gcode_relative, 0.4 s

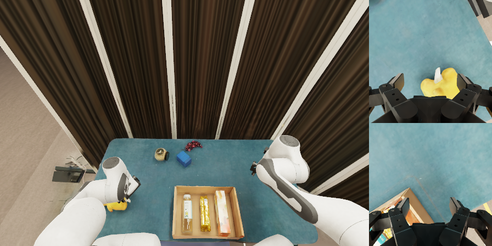R 364 -350 273, 0 0 -100, -47 -88 0, 66. L 268 358 163, -4 -2 -100, -86 51 2, 85. Camera -52 29 1120, 68 5 -73, 7 -100 0

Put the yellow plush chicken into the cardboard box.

T1 G91 G1 X0.0 Y0.0 Z0.0 A0.0 B0.0 C0.0 S66.1
T2 G91 G1 X-10.2 Y44.1 Z-1.7 A0.3 B-0.1 C6.4 S85.0
